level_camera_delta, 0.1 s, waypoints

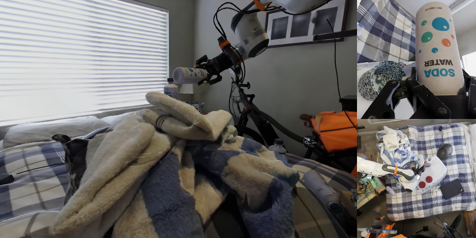R 76 26 878, -87 48 -13, -47 -72 51, 66. Camera 479, 0 24 97, 100 -1 0

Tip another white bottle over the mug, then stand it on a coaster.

R535480575568481475460
